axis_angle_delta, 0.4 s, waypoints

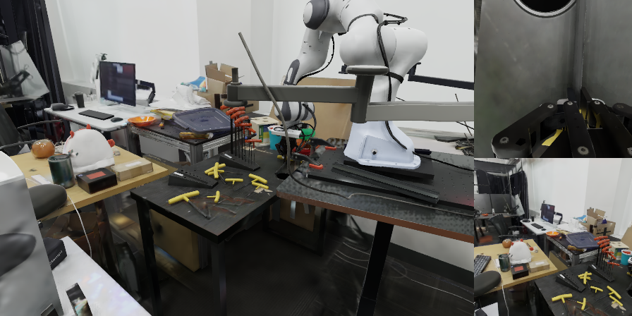R 376 -325 19, 1 11 -99, 100 0 1, 11. Camera -63 1025 594, 44 -82 -37, -88 -47 -1

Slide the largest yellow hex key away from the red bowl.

position: -1.6 1.6 0.0; rotation: -0.01 0.05 -1.00 16.5; gripper: 0.0
